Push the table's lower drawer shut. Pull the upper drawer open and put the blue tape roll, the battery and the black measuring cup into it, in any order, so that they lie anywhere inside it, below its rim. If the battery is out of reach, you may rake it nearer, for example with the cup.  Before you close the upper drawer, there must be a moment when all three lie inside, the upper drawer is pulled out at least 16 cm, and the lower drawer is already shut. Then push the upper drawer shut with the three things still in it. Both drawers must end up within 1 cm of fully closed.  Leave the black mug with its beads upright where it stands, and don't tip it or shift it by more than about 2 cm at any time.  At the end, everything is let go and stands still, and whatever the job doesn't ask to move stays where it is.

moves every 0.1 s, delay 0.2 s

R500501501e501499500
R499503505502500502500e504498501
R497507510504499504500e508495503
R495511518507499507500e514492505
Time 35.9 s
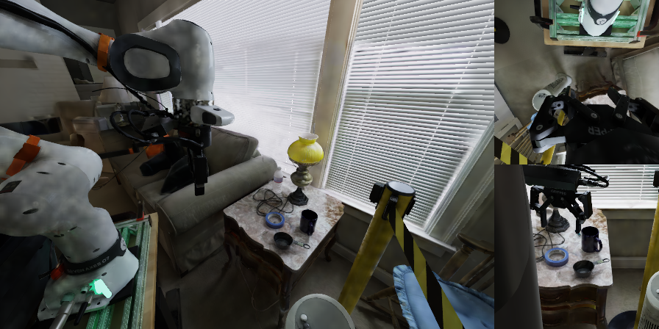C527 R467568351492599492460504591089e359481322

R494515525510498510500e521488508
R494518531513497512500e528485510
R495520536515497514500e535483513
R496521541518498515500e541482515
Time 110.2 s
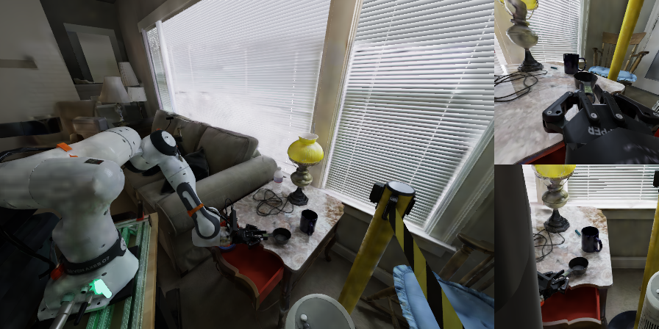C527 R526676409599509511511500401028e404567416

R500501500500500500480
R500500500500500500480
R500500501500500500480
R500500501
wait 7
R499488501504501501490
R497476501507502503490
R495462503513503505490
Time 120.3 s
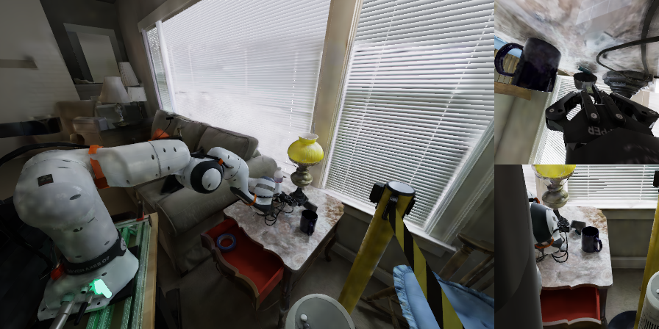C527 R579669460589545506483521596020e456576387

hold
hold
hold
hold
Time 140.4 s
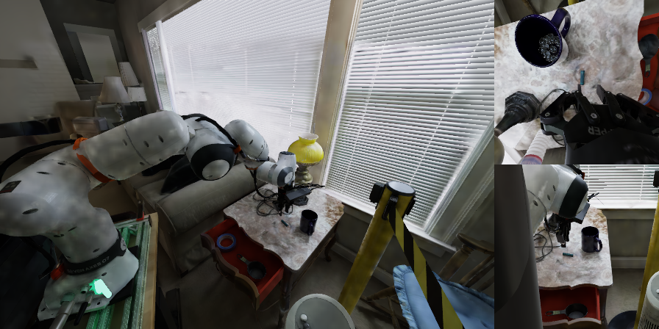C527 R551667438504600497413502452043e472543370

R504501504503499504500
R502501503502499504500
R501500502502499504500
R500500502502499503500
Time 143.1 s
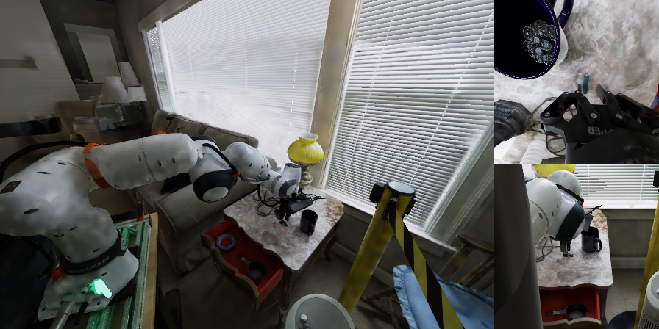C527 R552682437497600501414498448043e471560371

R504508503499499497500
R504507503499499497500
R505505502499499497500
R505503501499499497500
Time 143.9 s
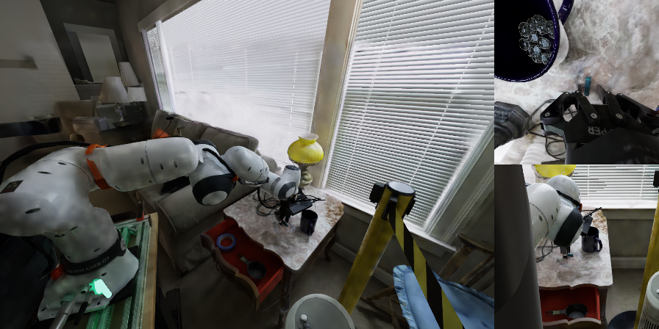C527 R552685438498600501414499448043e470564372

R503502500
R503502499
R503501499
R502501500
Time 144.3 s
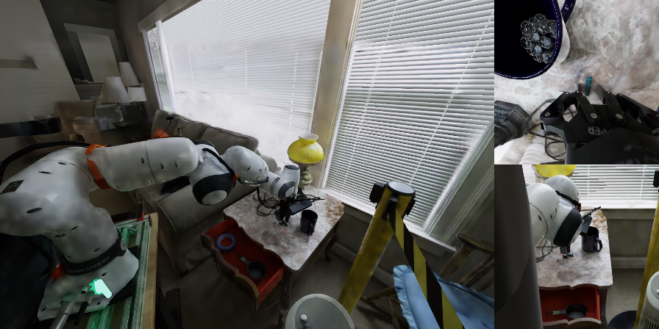C527 R552685438499600500415499448043e470564372

hold
hold
R500500500500501500460
R500500500500501500460
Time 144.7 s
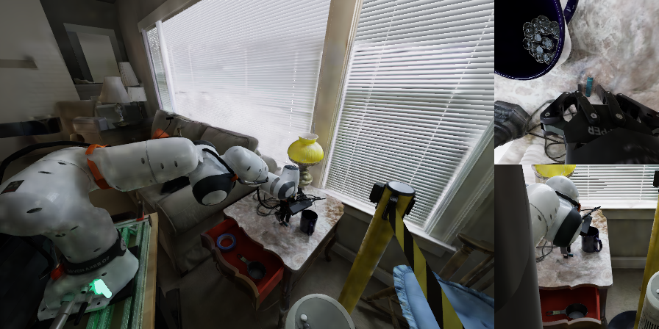C527 R553685438500600500415500447043e470564372

R500500500500501500461
R500500500500501500470
R500500500500501500480
R500500500500501500487
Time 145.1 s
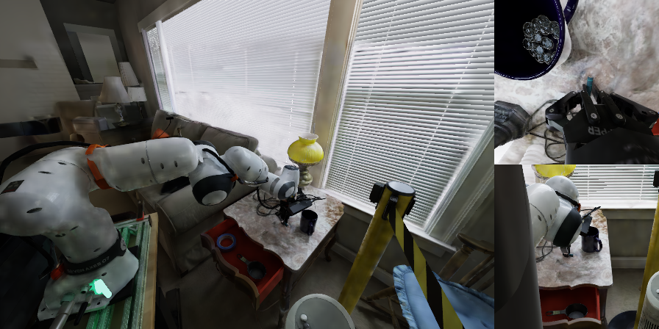C527 R553685438500600500415500447017e470564372

R500500500500500500487
R500500500500500500487
hold
hold
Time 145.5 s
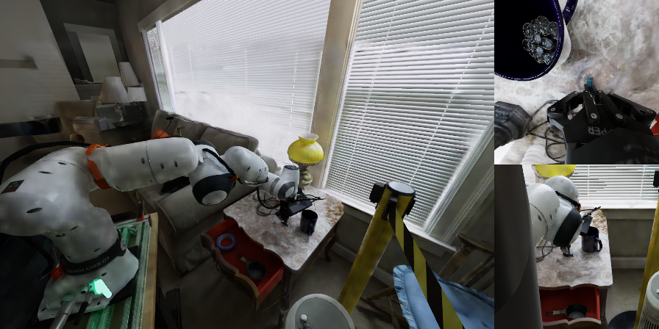C527 R553685438500600500415500448013e470564372

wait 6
R499488500
R499476500
R484463494500505501490
R468453487500510502490
R453460478499514503490
R442470469498516503490
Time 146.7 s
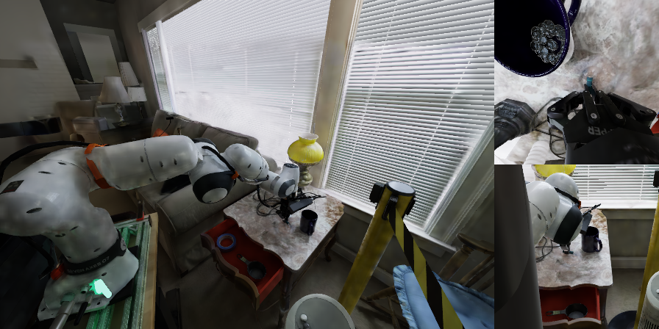C527 R554681440502600501413503451013e470560372

R436481463498516503490
R434488460498517503490
R434489460498517503490
R437487461498517502490
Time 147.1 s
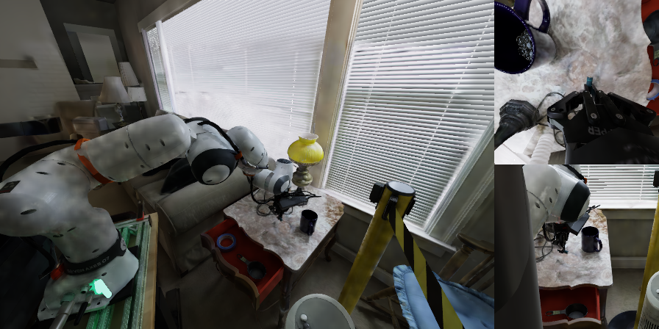C527 R544676437502600502406503465013e472543368

R438485463498517502490
R440484464498517501490
R441484465497517501490
R442484465497517501490
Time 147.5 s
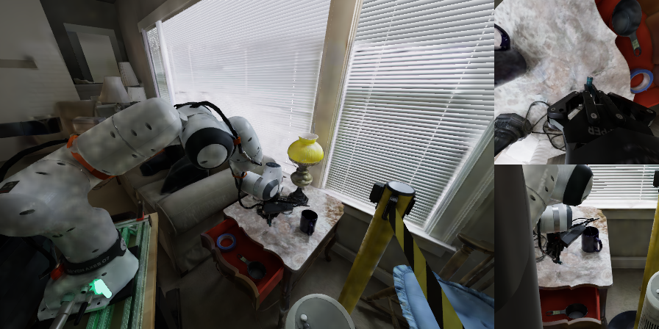C527 R528677430501600502402501483013e471532366

R442484466497518500490
R443484468498517500490
R444484468498517500490
R444483468498518500490
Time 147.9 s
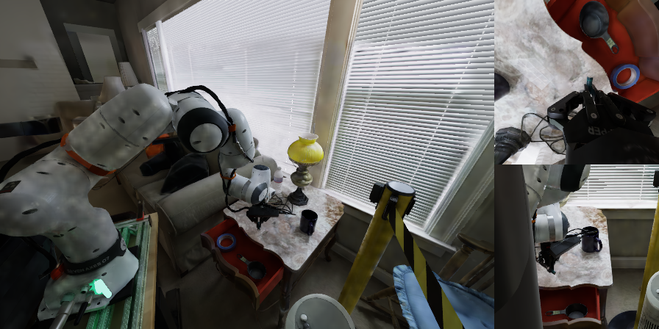C527 R514677424500600502400500501013e468523366

R446483468497518500490
R446488469497517500490
R447493470498517500490
R451497473498516500490
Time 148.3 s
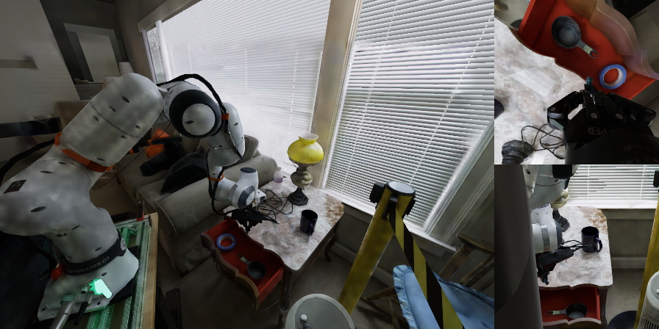C527 R500677418500600502402500518013e463516369

R461509477498513500490
R471520481499510500490
R481523486499507500490
R488533490499505500490
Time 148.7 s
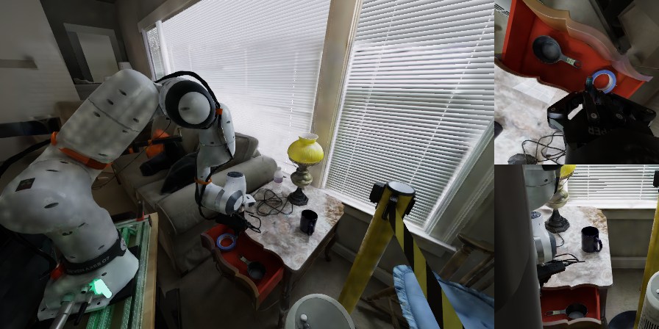C527 R488679412500600501405500532013e459515374

R493540493499503500490
R498538496
R501541499
R502540499
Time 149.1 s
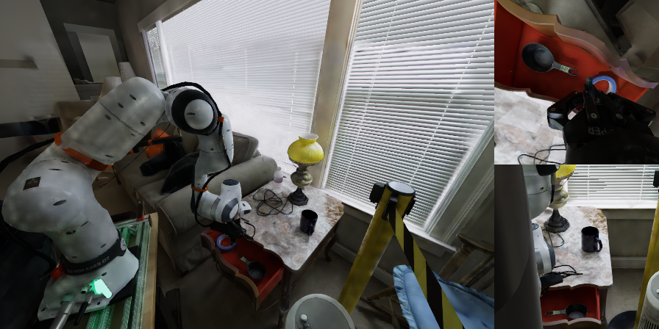C527 R484688409500600500407500535013e459521379

R502538500
R502528499
R501524499
R501520499
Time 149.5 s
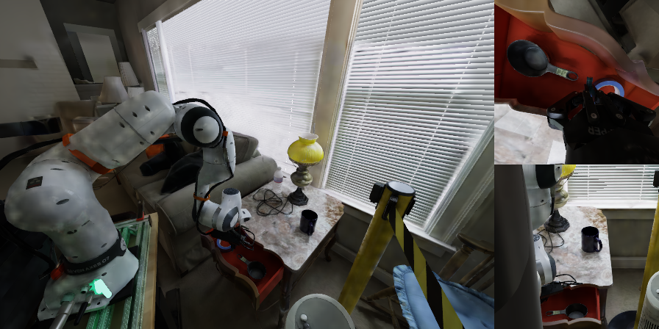C527 R484699409500600500407500536013e461531383

R501517499
R501515499
R501513499
R501512498
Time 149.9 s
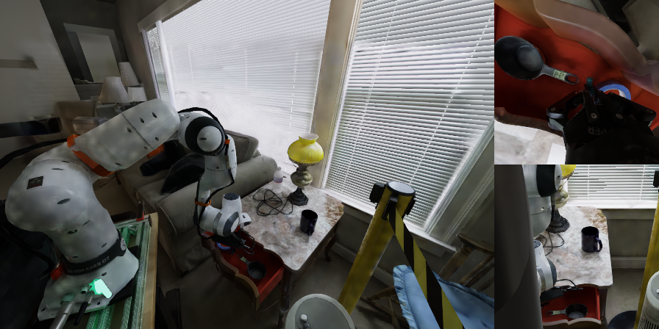C527 R484705409500600500406500535013e462537384

R500511498
R500510498
R500509498
R500507498
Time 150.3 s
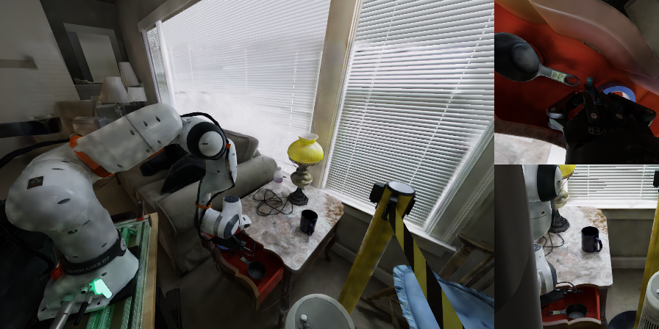C527 R484709410500600501406500535013e462541384

R500505498
R500502497
R499501497
R499500497
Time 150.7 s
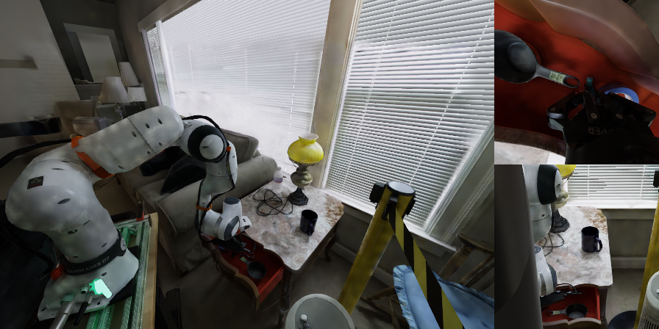C527 R484711410500600501406500535013e463543385

R499500497
R499499497
R498499498
R498499498
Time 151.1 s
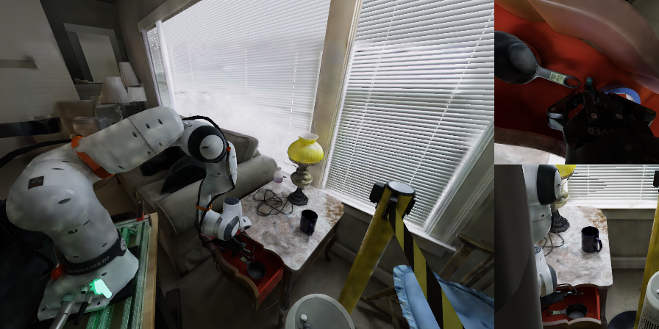C527 R485711409501600500407501536013e462543385

R498499498
R498499498
R498499498
R499498499
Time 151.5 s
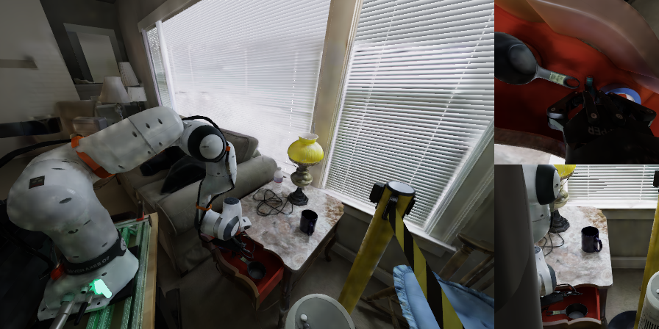C527 R484711409501600500407501537013e462543386

hold
hold
hold
hold
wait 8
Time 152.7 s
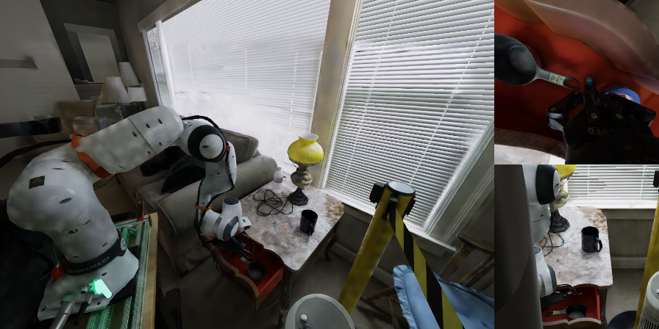C527 R484711409501600500407501537013e462543386

hold
hold
hold
R500501500500500501514
R500501500500500501514
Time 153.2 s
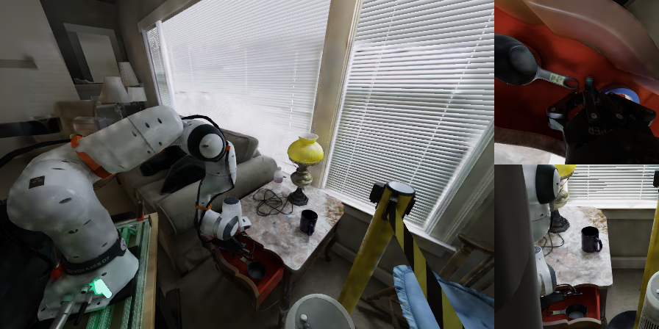C527 R484711409501600500407501537013e462543386

R500501500500500501513
R500501500500500501505
hold
hold
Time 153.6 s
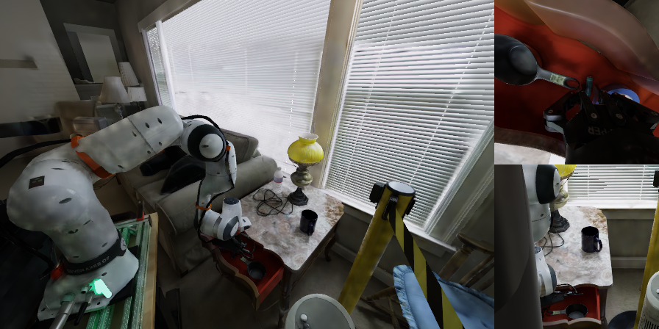C527 R484711409501600500407501537026e462543385

hold
hold
hold
hold
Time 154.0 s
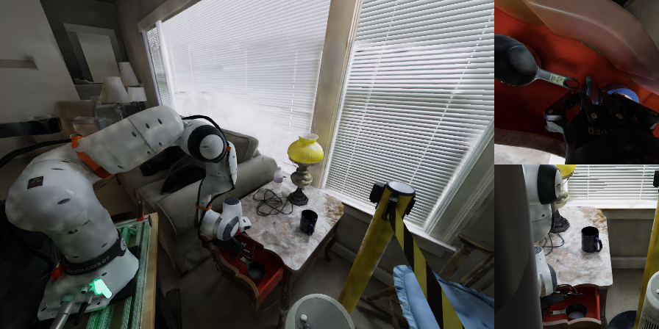C527 R484711409500600500407500537026e463543385

hold
R501488501
R501476501
R500454500499502500500
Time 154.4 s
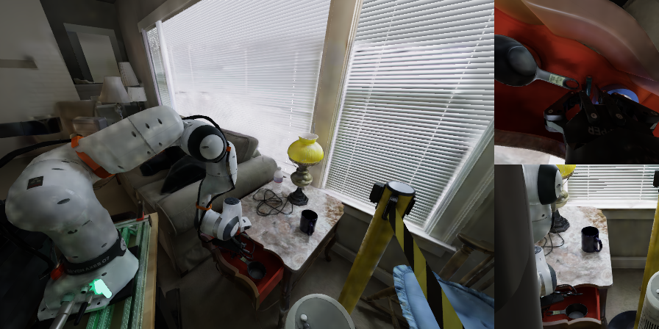C527 R484711409500600500407500537026e463542384

R498436498499503501500
R494423493498507501500
R490416489497510502500
R479433476497511502495
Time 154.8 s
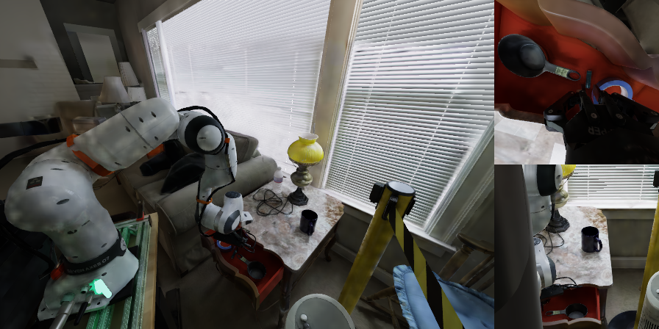C527 R486701411500600500407500538026e462534383

R470452466497512502495
R463470458498512502500
R461485454498512502500
R464491456499511501500
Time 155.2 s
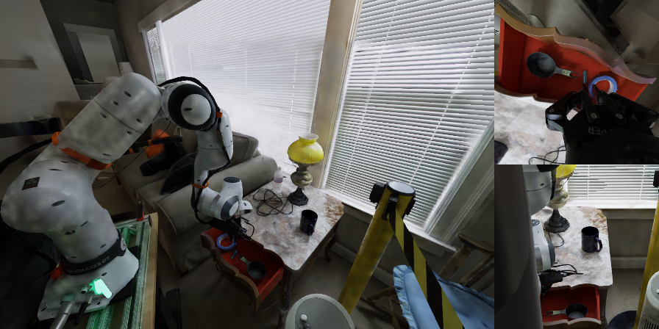C527 R483683406498600497411500545021e458516377

R468494459500511500500
R478494472500509499500
R479494474500509498491
R479494473500509497491
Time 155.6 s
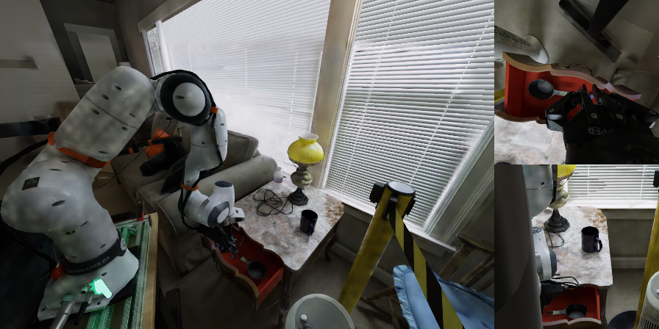C527 R472682391494600494415498552021e457512375

R476494469500510497494
R481495476500508497500
R484506478500509498494
R488518480500511498494
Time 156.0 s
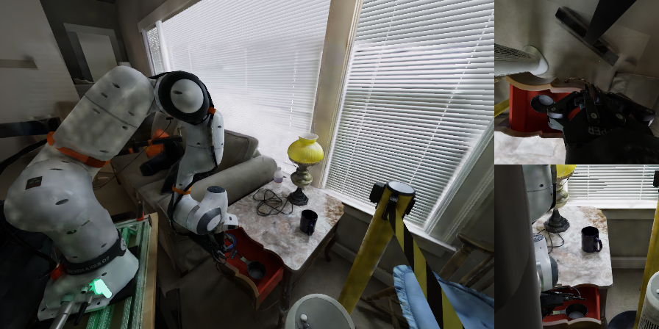C527 R465682382493599493418498557011e456512376

R489528479499512498500
R493541483499512498500
R498549489499511498500
R505554496499510497500
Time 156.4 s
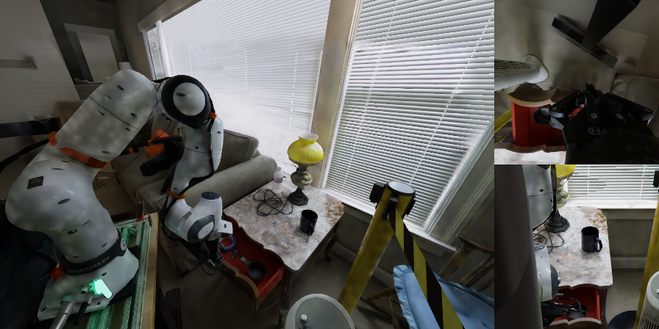C527 R459685375491599492423498563005e457515378

R509558501500509497490
R509560504500508497495
R507546505501506497500
R509543507502505497500
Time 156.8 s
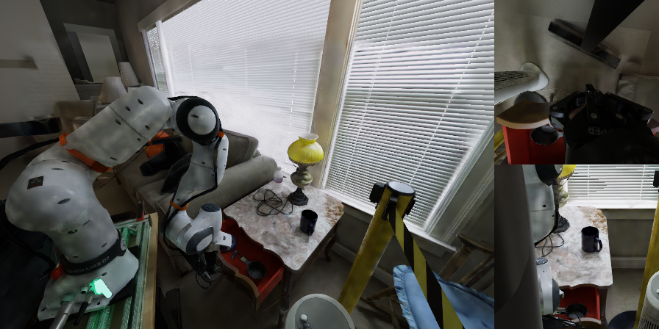C527 R458697372489599490428499569002e461528381

R511540508502504496500
R517531514503504495500
R522523518504504494500
R526513523505504493500
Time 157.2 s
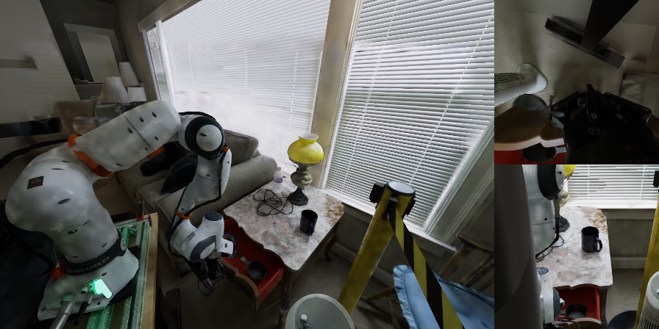C527 R459708373489599490429499570000e463538383

R529507526506503493500
R534504530507503492500
R537503533508503491500
R534502531508503491500
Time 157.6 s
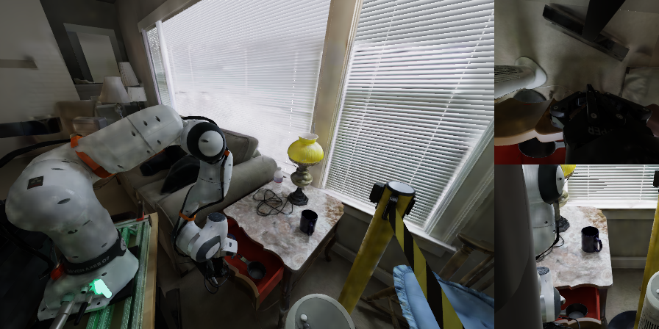C527 R466711379493600493429500571000e464542383

R539502536509503490500
R542501539510503490500
R539502536509503490500
R541502538510503490500
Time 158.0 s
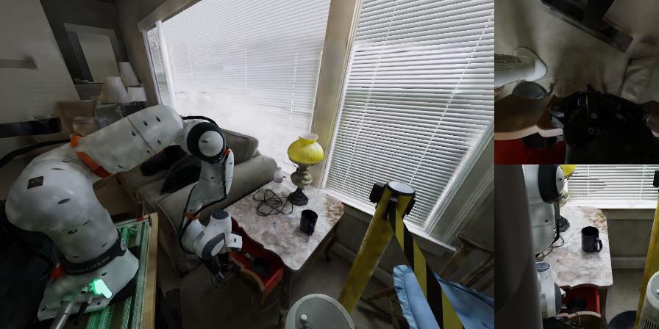C527 R473710386498600498429500571000e463542383

R542503540510503489500
R538503536509503490500
R540503539510503490500
R542503540510503489500
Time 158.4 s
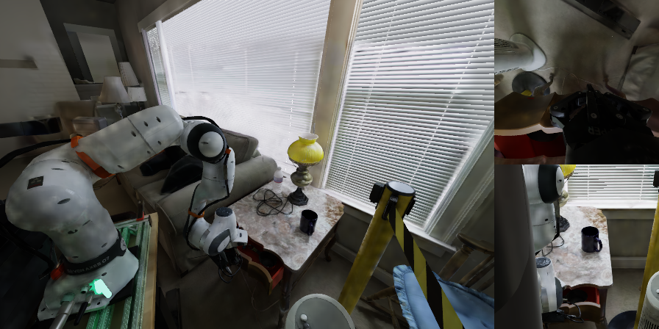C527 R482709394505600504429500571000e463542383

R536503535509503491500
R534503533508503491500
R532502532508502492500
R525503525507502493500
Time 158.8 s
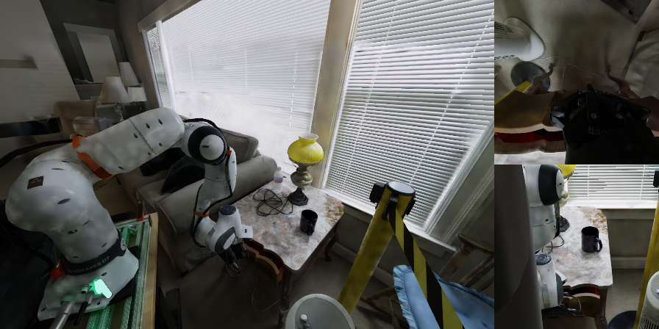C527 R491709402511599510430500571000e464544384

R523503524506502494500
R522503523506502495500
R518503519505502496500
R518502519505503496500
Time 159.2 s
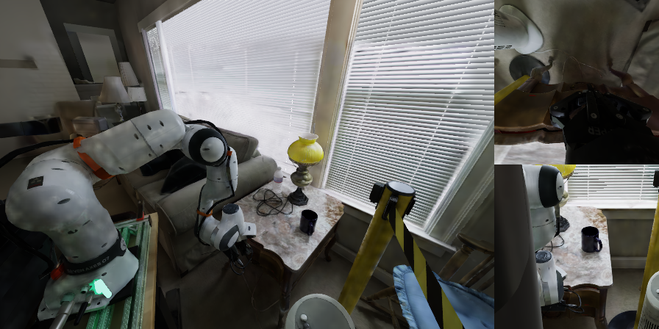C527 R497709407514598513430501571000e464546384

R517502519504503496500
R517502518504503497500
R515503516504502497500
R514503516503502497500
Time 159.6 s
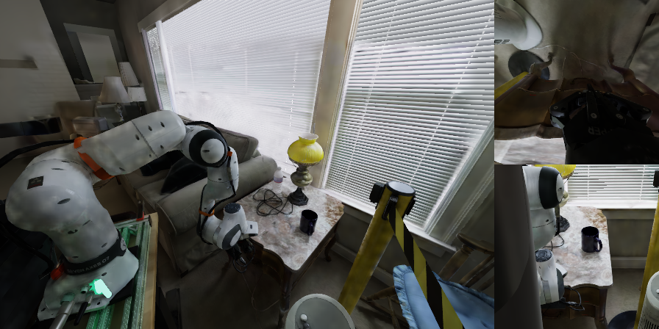C527 R500708410516598515430501571000e464547384

R514503515503502498500
R514503515503502498500
R512503513503502498500
R511503512503502498500
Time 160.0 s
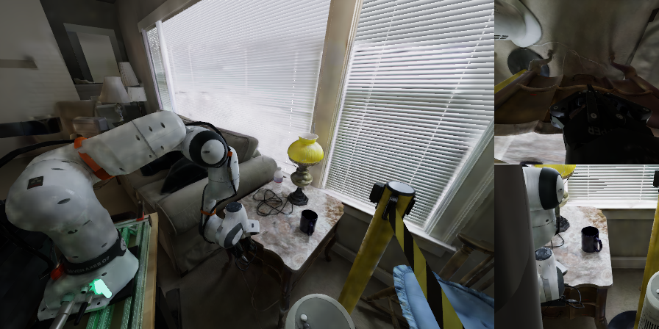C527 R502708413517597515430501571000e464547384

R510503511503502498500
R509503511503502498500
R509503511503502498500
R509503511503502498500
R509503511503502498500
R509503511503502498500
R509503511503502498500
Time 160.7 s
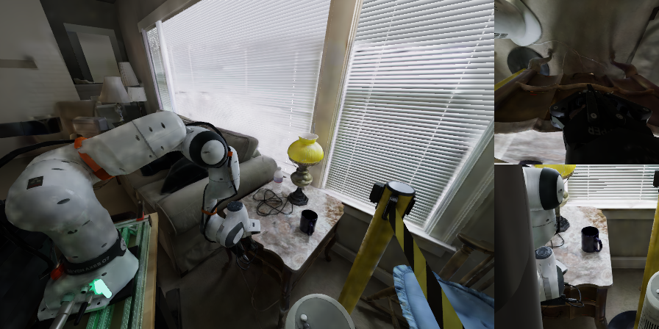C527 R503708413517597515430501571000e464548384

R509503511503502498500
R509502510503501498500
R509500510503501498500
R509499510503501498500
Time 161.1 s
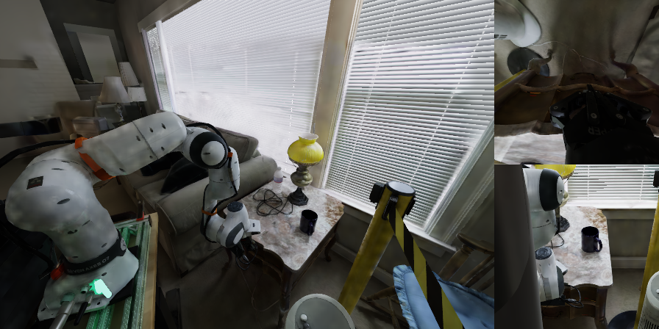C527 R503709414517597515431501572000e464548384

R501497503503501498500
R493496495503500498500
R482491485503500498514
R472487475502500498509
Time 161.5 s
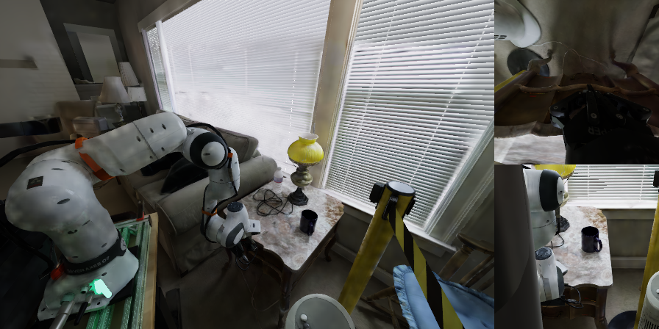C527 R503709414517597515431501573000e464549384

R467487469500500499506
R462478463497500502533
R460467462494500504534
R464459465493500505540
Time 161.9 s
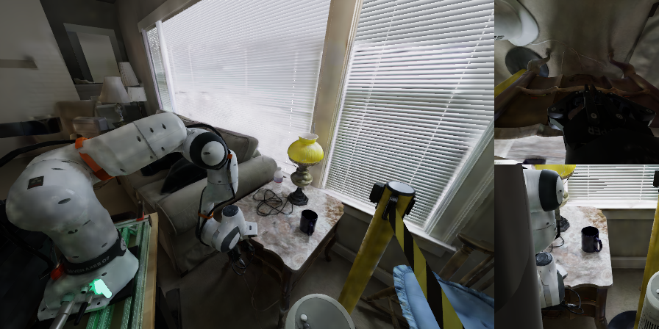C527 R500708411519596520431499572010e464548384

R468454468493500505540
R471459473494500504540
R473467474494499504540
R475477476494499504540
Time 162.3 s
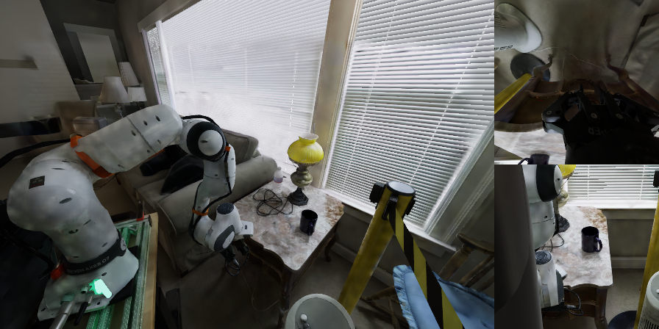C527 R494701406517597517432499573039e463541384

R477483478494499504536
R480488481494499504527
R482491483495499503518
R484492484495499503509
